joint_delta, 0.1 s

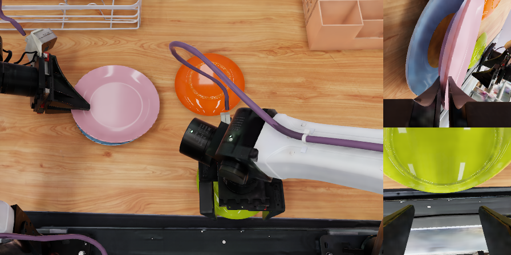R joints 64 99 59 -55 -4 64, 74 -60 40, -9 -4 -99, 1 -100 4, 84. L joints 15 111 60 -47 55 9, 280 242 50, 13 -81 -57, 12 -56 82, 4. Camera -8 14 698, 35 2 -94, 1 -100 -1

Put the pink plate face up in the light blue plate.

R506509458564488505500 L500494501508493497521
